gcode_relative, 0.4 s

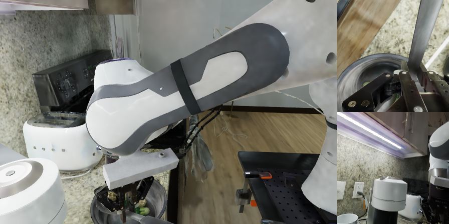R 573 154 78, -2 16 -99, 83 56 7, 19. Camera 462 489 491, 4 -91 -41, -100 -5 0

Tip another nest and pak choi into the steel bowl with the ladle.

G91 G1 X0.4 Y-0.4 Z0.1 A0.0 B-0.2 C-0.3 S0.0
